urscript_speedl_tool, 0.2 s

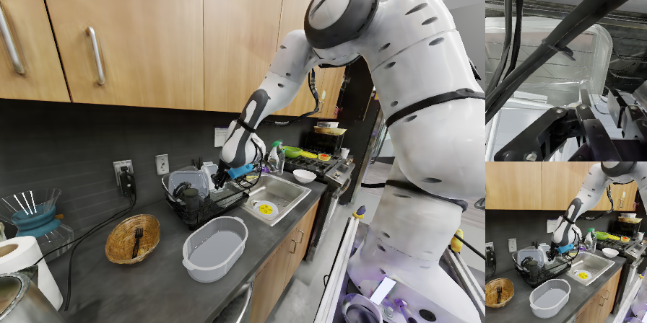R -93 360 680, -26 94 22, -64 0 -77, 26. Camera 640, 2 31 95, 100 -7 0

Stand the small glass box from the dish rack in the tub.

speedl(in_tool([0.023, 0.039, 0.084, -0.02, 0.48, -0.06]), a=5)
rq_move(179)
